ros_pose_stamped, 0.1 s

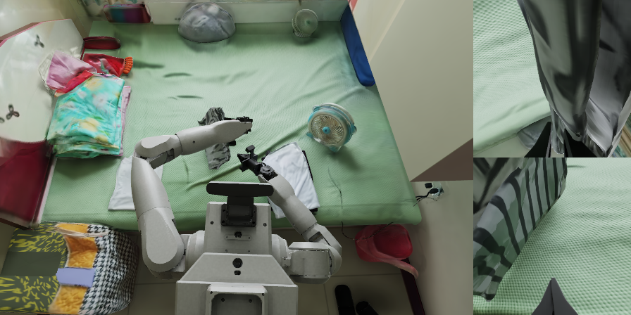R 584 11 124, 65 67 -36, 60 -74 -29, 0. L 701 88 237, 48 47 -74, -21 88 43, 10. Camera -122 6 1468, 46 1 -89, 5 -100 1
right_pose: {position: {x: 0.5838, y: 0.0113, z: 0.1239}, orientation: {x: -0.801, y: -0.197, z: -0.480, w: 0.300}}
right_gripper: {position: 0.0000}
left_pose: {position: {x: 0.7008, y: 0.0877, z: 0.2374}, orientation: {x: -0.042, y: 0.932, z: 0.242, w: 0.267}}
left_gripper: {position: 0.0100}

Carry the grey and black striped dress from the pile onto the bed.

right_pose: {position: {x: 0.5837, y: 0.0113, z: 0.1238}, orientation: {x: -0.801, y: -0.197, z: -0.480, w: 0.300}}
left_pose: {position: {x: 0.6998, y: 0.0861, z: 0.2365}, orientation: {x: -0.039, y: 0.933, z: 0.238, w: 0.267}}
left_gripper: {position: 0.0000}
